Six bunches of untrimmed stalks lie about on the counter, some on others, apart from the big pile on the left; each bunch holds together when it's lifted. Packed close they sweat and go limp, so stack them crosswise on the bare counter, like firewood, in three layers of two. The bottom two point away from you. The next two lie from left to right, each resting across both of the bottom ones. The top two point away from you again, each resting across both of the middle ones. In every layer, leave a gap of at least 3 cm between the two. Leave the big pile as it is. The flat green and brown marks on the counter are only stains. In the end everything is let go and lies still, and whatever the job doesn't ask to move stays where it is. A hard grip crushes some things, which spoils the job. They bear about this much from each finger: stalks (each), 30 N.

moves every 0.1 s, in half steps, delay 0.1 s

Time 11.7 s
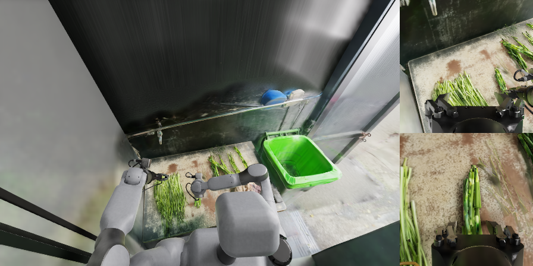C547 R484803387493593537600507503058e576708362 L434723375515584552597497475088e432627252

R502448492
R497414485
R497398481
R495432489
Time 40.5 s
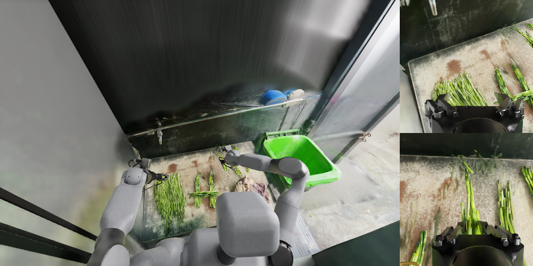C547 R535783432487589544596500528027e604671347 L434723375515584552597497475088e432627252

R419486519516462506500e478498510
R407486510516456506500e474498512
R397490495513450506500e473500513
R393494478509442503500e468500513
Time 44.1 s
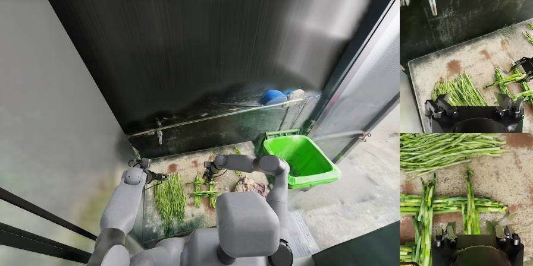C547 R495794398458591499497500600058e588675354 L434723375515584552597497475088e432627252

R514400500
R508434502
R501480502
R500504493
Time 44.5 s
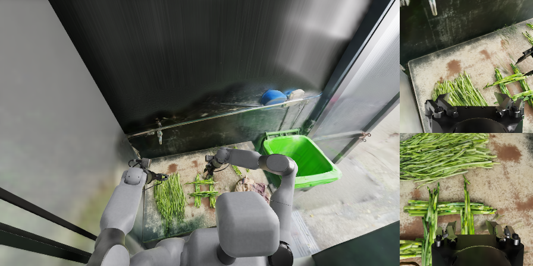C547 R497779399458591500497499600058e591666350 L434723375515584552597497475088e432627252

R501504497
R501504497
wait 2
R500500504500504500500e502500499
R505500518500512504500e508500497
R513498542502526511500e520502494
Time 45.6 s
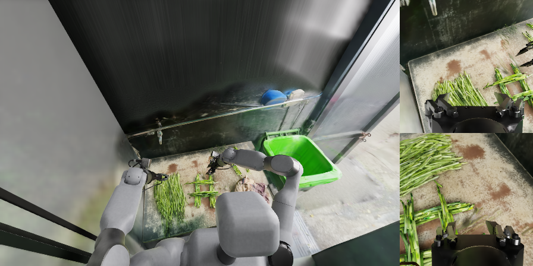C547 R506779416450584520535498593058e599668347 L434723375515584552597497475088e432627252

R623518592503570508500e549508480
R644526579500572504500e548508479
R660532564498572501500e545508478
R664538540494566499500e543508477
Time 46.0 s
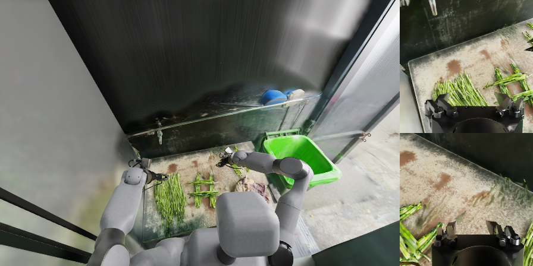C547 R535785433465582544578500563058e608669344 L434723375515584552597497475088e432627252

R653538520493560497500e537508481
R634536504494550494500e531508482
R600528493494536494500e525506487
R559516493496522498500e513502491
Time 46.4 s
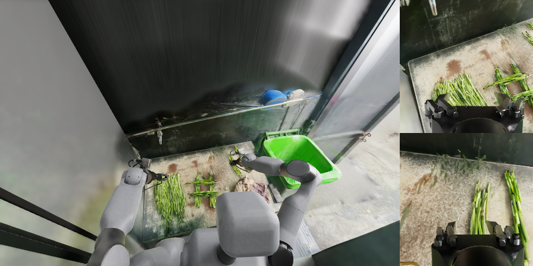C547 R562792435485586549595500530058e615671340 L434723375515584552597497475088e432627252

R524506496499508498500e505500497
R506500501
hold
hold
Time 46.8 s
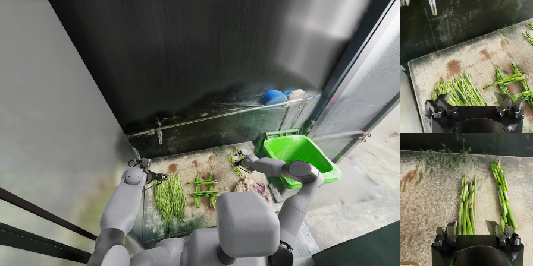C547 R565793435487586549596499527058e616671340 L434723375515584552597497475088e432627252

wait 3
R496508500
R488518500501502502500
R487520499
R489522502
R492524510
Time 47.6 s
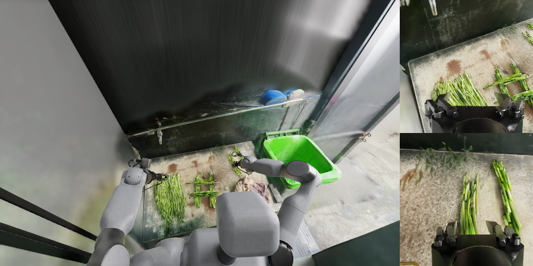C547 R563796435487586550596500526058e615673342 L434723375515584552597497475088e432627252

R495516508
R495516510
R494520516
R497516509
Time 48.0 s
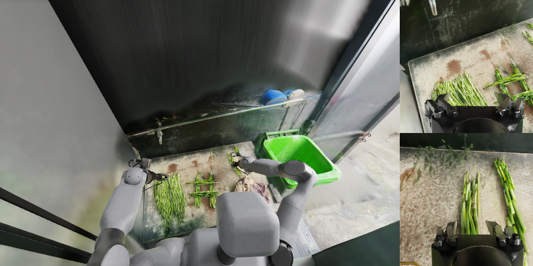C547 R562800437487586550596499526058e613676344 L434723375515584552597497475088e432627252

R498514511
R494518513
R495516508498500501494
R498506504498500501494
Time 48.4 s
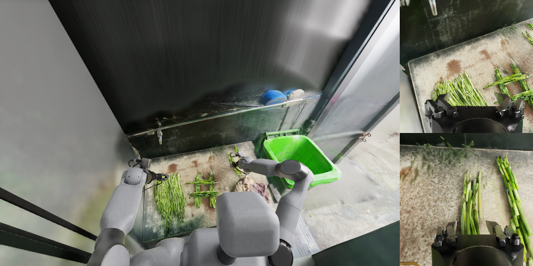C547 R562804438487586549597500526057e611678346 L434723375515584552597497475088e432627252

R498498504501500502487
R497500499501500502487
R497502499500500500487
R499502498500500500487
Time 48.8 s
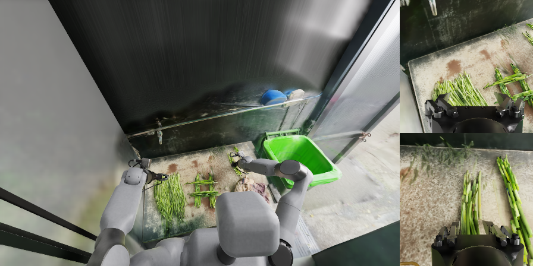C547 R562803439487586550597500526041e611678346 L434723375515584552597497475088e432627252

R499500498500500500487
R499500498500500500487
R499500498500500500487
R499500498500500500487
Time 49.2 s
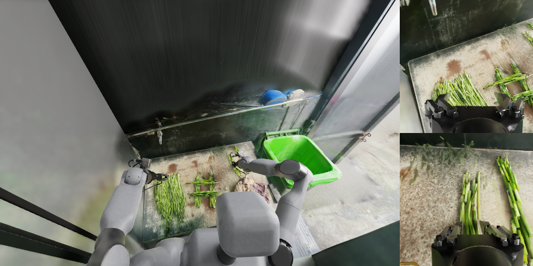C547 R562803439487586550597500526033e611678346 L434723375515584552597497475088e432627252

R499500498500500500494
R500500500500500500494
R500476500500500500494
R500452500500500500504
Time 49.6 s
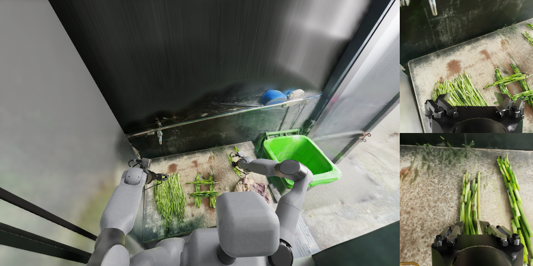C547 R561803438487586549596500526032e611676345 L434723375515584552597497475088e432627252

R498418504
R496402500
R487394499
R485396495
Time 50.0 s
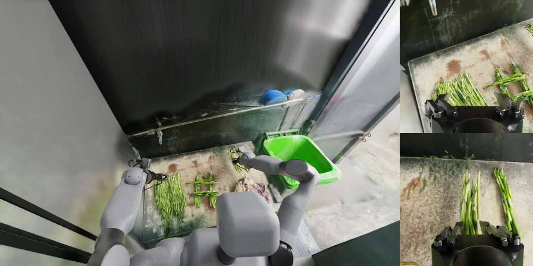C547 R560785438487586549597500526032e613669340 L434723375515584552597497475088e432627252

R489436498
R497476502
R504502500
R506500501
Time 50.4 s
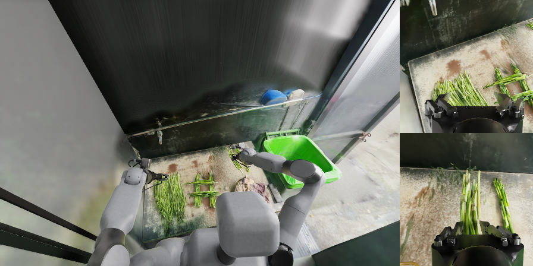C547 R559777437486586550596500527032e614664337 L434723375515584552597497475088e432627252

R504500502
R504500502
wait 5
R487500501e496502505
R448500505506500501500e482506516
R392500503514498503500e461510532
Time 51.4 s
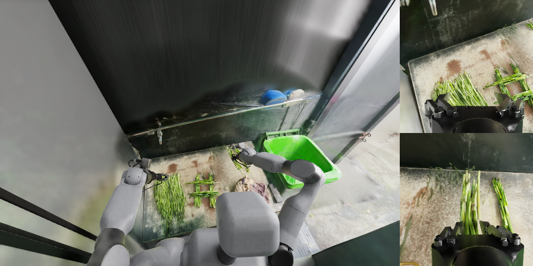C547 R558777438487585551597499525032e612665338 L434723375515584552597497475088e432627252

R343504485515498505500e444518546
R315512457512502507500e430530554
R301518428509506511500e419540559
R305526393503510512500e414548558
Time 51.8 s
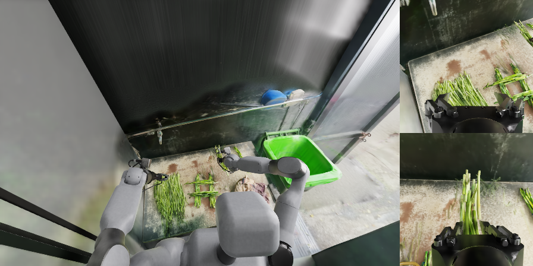C547 R528778435487579560598500522032e601669347 L434723375515584552597497475088e432627252

R323532357493514512500e410554553
R349532336486516511500e412556545
R381530329482514509500e420554535
R413526339482512505500e431548526
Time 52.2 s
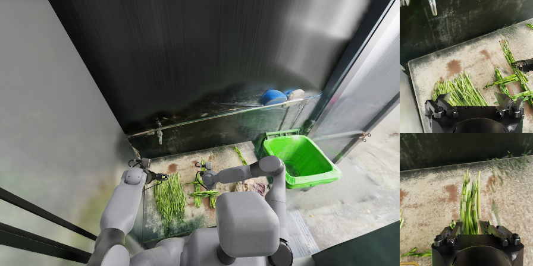C547 R496783408489580559599508509032e584679357 L434723375515584552597497475088e432627252

R442518369483510504500e446540516
R466510415489506502500e468524509
R487504465e488510503
R494500490
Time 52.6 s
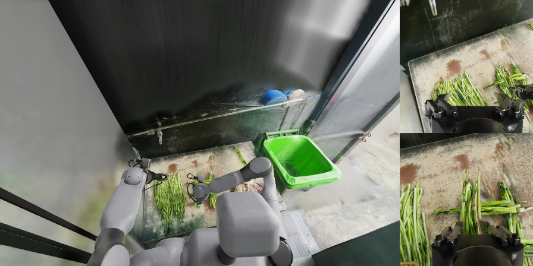C547 R486787385491585551600510501032e574686360 L434723375515584552597497475088e432627252

R496500498
R496500498
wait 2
R496510498
R496522498
R497530499498498501500e514558507
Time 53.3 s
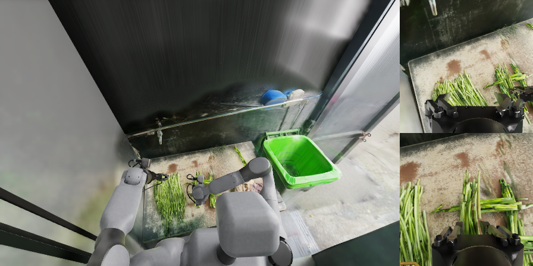C547 R486789385491585551600510501032e574689361 L434723375515584552597497475088e432627252

R500520500e522564508
R503514498
R499506498
R500506500500500500527e506522501
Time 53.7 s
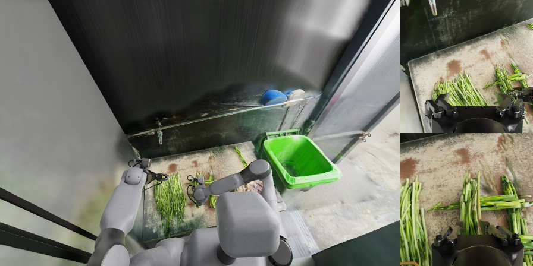C547 R486791385490586551599510501032e576696362 L434723375515584552597497475088e432627252

R500504500500500500527e506522501
R502502499500500500520
R500498500500500500506
hold
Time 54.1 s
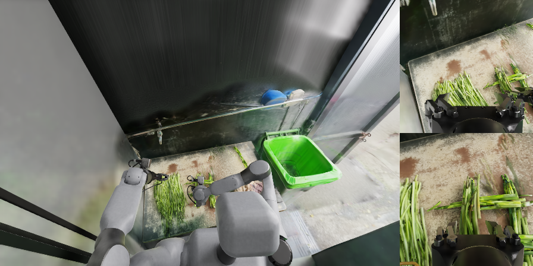C547 R485792385490586551599511501057e577698362 L434723375515584552597497475088e432627252

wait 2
R501476494
R502448492
R497414488
R497398485
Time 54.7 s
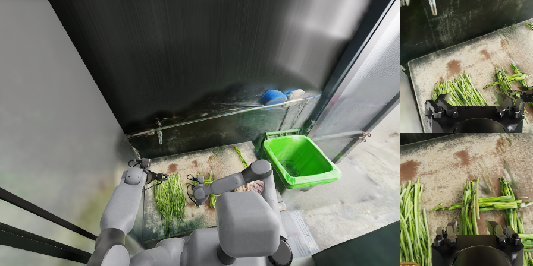C547 R486783383491586550600510501058e578695361 L434723375515584552597497475088e432627252

R496432491e511478495
R496476498e506500498
R500502496
hold
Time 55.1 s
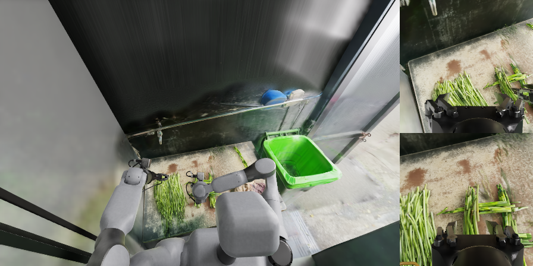C547 R486775382491586551599510501058e579691361 L434723375515584552597497475088e432627252

hold
R499500510e503498501
R503502534506498501500e511494498
R511504572511496502500e523490495
R522508605514496503500e535484492
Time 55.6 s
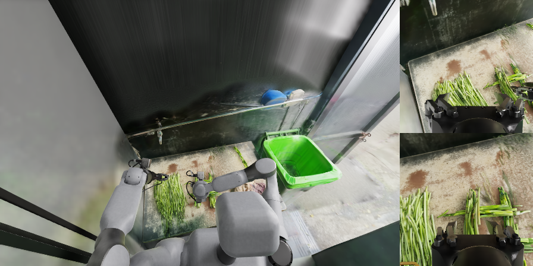C547 R486775388488584553599511504058e582690360 L434723375515584552597497475088e432627252

R538508633517496501500e542480487
R558510648519492500500e547476484
R579512656518490498500e556474480
R608514657516492495500e559474477
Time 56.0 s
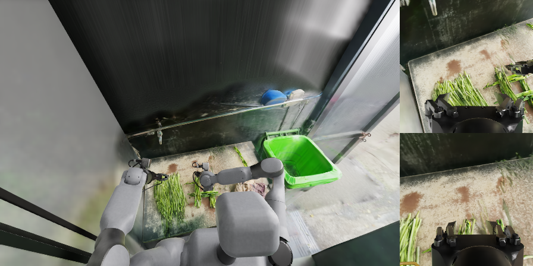C547 R495777416483577562598511513058e591686357 L434723375515584552597497475088e432627252

R630518647512490492500e559474474
R654522632505490490500e562474470
R674526612501492487500e559476467
R686528590497492488500e557478466
